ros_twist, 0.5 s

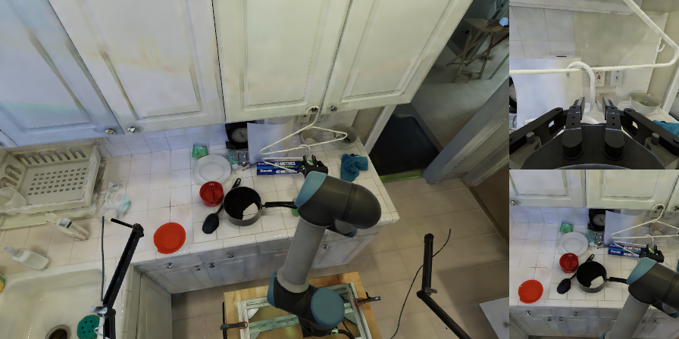R 616 -107 235, 97 -15 -17, -15 -99 1, 30. Camera -95 265 1245, 56 -9 -82, -16 -99 0

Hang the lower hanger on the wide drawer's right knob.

twist: {linear: {x: 0.008, y: 0.000, z: -0.002}, angular: {x: 0.00, y: 0.00, z: 0.00}}
gripper: {position: 0.000}
